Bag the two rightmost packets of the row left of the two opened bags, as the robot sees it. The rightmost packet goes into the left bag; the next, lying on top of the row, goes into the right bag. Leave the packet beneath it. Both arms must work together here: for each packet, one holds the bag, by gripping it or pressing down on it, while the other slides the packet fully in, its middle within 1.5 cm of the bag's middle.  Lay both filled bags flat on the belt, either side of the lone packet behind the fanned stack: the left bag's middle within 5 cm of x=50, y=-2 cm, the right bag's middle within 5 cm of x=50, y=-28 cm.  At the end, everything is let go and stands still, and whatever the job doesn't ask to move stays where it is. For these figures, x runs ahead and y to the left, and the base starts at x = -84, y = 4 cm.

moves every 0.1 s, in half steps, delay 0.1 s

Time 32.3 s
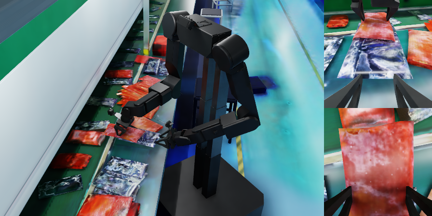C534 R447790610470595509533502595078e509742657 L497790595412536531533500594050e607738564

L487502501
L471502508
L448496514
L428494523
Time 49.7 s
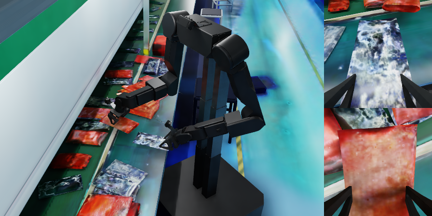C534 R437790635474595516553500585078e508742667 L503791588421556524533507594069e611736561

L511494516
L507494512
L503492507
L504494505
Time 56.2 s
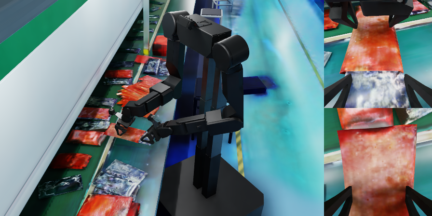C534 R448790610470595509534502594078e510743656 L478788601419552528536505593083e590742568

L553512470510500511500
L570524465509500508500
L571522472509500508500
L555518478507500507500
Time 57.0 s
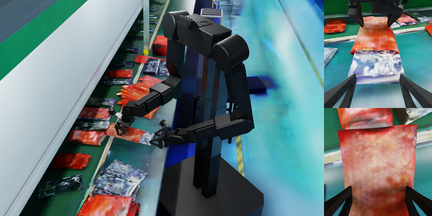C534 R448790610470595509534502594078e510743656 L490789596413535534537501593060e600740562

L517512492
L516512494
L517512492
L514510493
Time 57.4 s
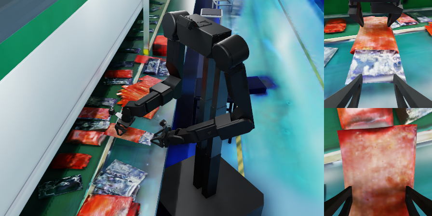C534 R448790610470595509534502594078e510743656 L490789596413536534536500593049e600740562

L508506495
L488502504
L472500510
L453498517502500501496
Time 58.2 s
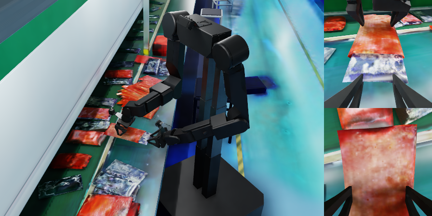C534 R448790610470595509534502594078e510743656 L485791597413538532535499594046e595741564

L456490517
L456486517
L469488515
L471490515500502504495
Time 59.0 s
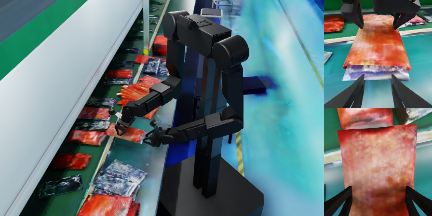C534 R448790610470595509534502594078e510743656 L478792599413539532534499594041e588742566

L474488514
L479486515
L482486512
L482486512
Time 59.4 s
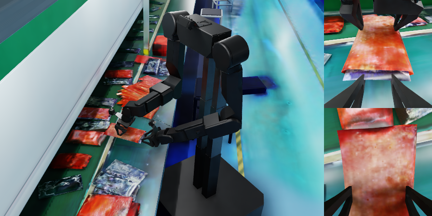C534 R448790610470595509534502594078e510743656 L476792599413538532534499594041e587743566

L486488507
L491494503
L492494505
L493494503
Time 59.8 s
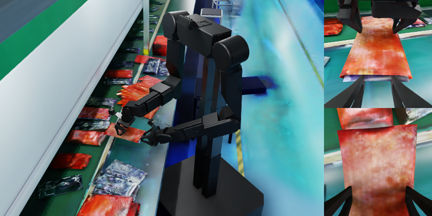C534 R447790610470595509535502594078e510743657 L475791600413538533535500594041e585743567

L494492501
L494494501
L494494501
L496496502
L496498502
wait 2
R502500497
R502500497
R503500495 B499495500
R502500497 B497491500
R503502495 B495487501
R504502498 B493483501
R504502498 B492482500
R502500497 B492481500
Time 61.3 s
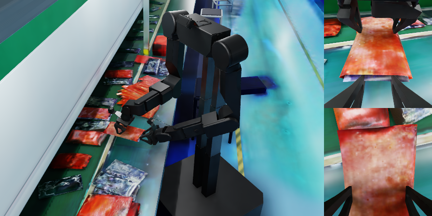C534 R446789613470595509535502594078e509743659 L474791603413538533535500594041e585743569

R504502498 B492482501
R504502498 B492482501
R504502498 B492482500
R504502498 B492482500
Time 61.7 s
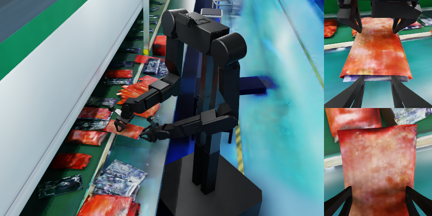C534 R446789618469595509535502594078e509743664 L473791608413538533535500594041e584743574

R504502498 B492482501
R504502498 B492481501
R504502498 B492481501
R504502498 B492481500
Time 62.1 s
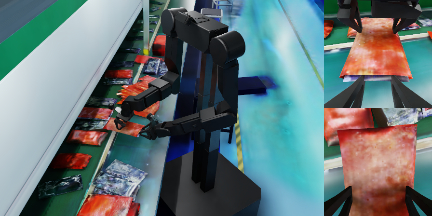C534 R445789623469595509534502594078e508743669 L473791613413538533535500594041e583743579

R504502498 B492482500
R504502498 B491482500
R504502498 B492482501
R504502498 B492482501
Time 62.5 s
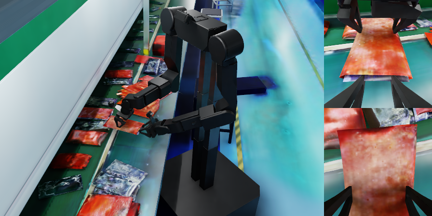C534 R445789628469595509534502594078e508743674 L472791618413538533535500594041e583743584

R504502498 B492482500
R504502498 B492482500
R504502498 B492482501
R504502498 B492482501
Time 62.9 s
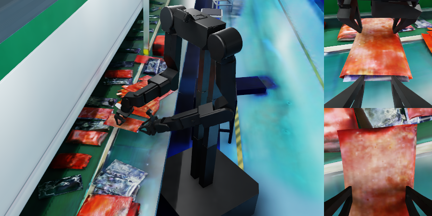C534 R444789633469595509534502594078e507743679 L472791623413538532535500594041e582743589

R504502498 B492481500
R504502498 B492481500
R504502498 B492481500
R504502498 B492482500
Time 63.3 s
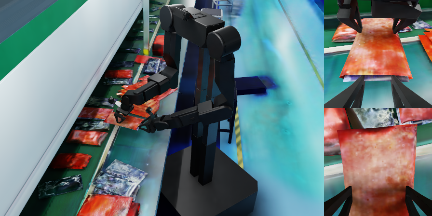C534 R443789638469595509534502594078e506743685 L471791629413538532535500594041e582743595

R504502498 B491482501
R504502498 B492482501
R504502498 B492482501
R504502498 B492482500
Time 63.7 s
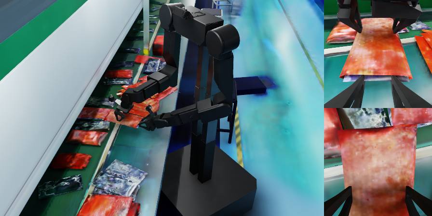C534 R443789643469595509534502594078e506743689 L470791633413538532535500594041e581743599

R504502498 B492482500
R504502498 B492482500
R504502498 B492481501
R504502498 B492481501
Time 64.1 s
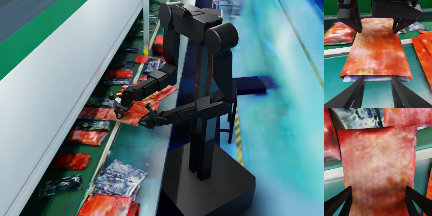C534 R442789648469595509534502594078e505743694 L470791638413538532535500594041e581743605

R504502498 B492481501
R504502498 B492482500
R504502498 B492482500
R504502498 B494486500
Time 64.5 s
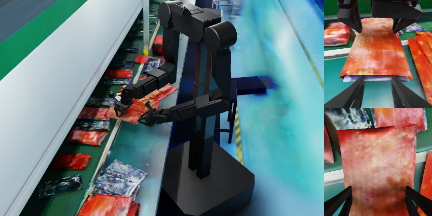C534 R442789652469595509534502594078e504743699 L469791643413538532535500594041e580743609

R504502498 B496491500
R504502498 B498495500
R504502498
R504502498
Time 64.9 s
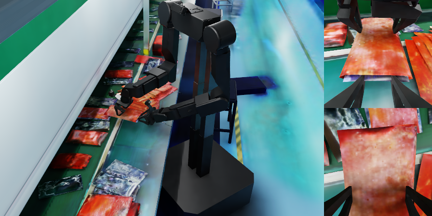C534 R441789655469595509534502594078e504743702 L469791646413538532535500594041e580743612

R504502498
R495500511 L512492496
R487498527500496500490 L524484492
R473492552 L539472485
R462492576502496501490 L551468476
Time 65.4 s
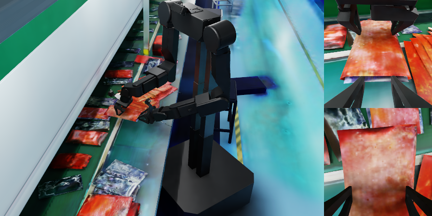C534 R441789655471595507532503595078e503742704 L469788646413537533535500594041e581743612

R457494584505498503490 L552476475
R449488586505500508490 L552486472
R444482578500500507490 L551490473497498493500
R442482589503500507490 L551484473496498495500
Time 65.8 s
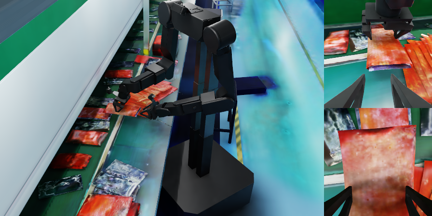C534 R437789666473596505526502596078e501741713 L474780646412534534536500593041e587742611

R452486574505502508490 L543494475498498496500
R452486569505502508490 L538500475499496494500
R451490571 L537506472498496492500
R444490590503502507490 L541502474497498493500
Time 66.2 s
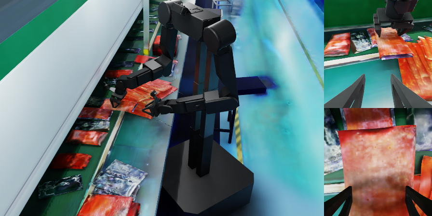C534 R431789675473596505524502597078e498740722 L476774645412534534536500593041e592741611

R449488581505504508490 L538510475497498493500
R455490576504502505490 L533516476497496493500
R451494575 L529522478497498493500
R443494594506502506490 L529524478497498493500
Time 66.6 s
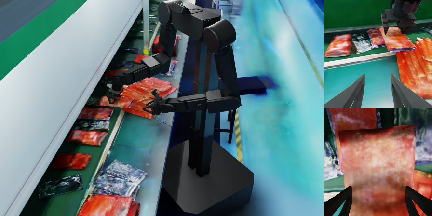C534 R425788685473596503521503598078e496737729 L478772645412533534536500593041e594740610

R451494585507504507490 L529526478495498492500
R459496581507502504490 L529526478495498492500
R457498580 L522518485499498494500
R448498598505502503490 L510508492
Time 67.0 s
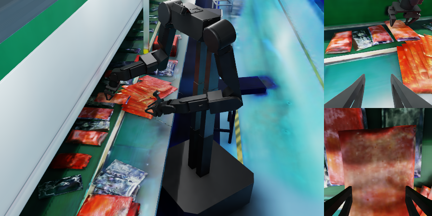C534 R419788695471596502518504598078e494734736 L480774643413536533536500593041e596740610

R453492586507504504490 L503504495
R458494582507504504490 L504502498
R456496581 L503502499
R453498598505502503490
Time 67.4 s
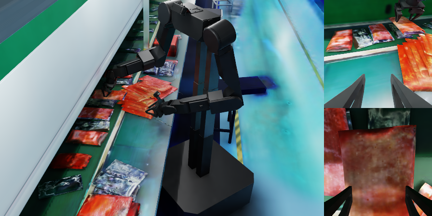C534 R412790706472596501516504599078e491730742 L481775642413536533535500594041e596739609

R455490587507504504490
R458490582507504504490
R453494579
R449494593503502502490
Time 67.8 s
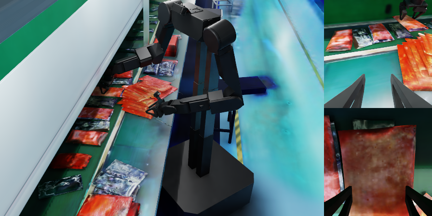C534 R407790716471596501513503599078e489727747 L481775642413536533535500594041e596739609

R452484584505504503490
R450482580506506506490
R445484574500502507490
R444486583501502506490
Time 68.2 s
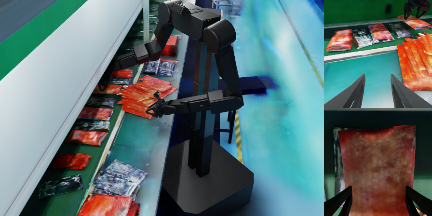C534 R403792728473596502511502599078e486723751 L481775642413536533535500594041e596739609

R447478580506506506490
R456488560503506507490
R463500542500504507490
R469504544502506504490
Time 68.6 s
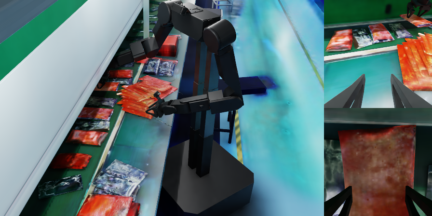C534 R397793737471596502510500600078e482720754 L481775642413536533535500594041e597739609

R471500541501504503490
R468490534501504506490
R472488532503506507490
R476492522501504506490
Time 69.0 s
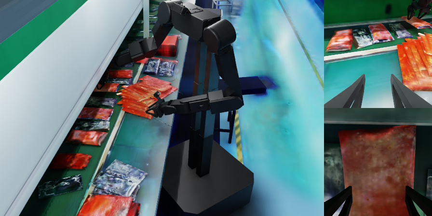C534 R396796741472596502511501599078e479719752 L481775642413536533535500594041e597739609

R476496518501504506490
R477496516501504506490
R477496516501502506490
R479494517501502506490
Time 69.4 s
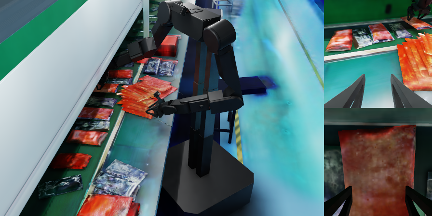C534 R395798742472596503511501599078e478719752 L481775642413536533535500594041e597739609

R479490517501504506490
R478486515501504506490
R480484513501504506490
R478484512501504506490
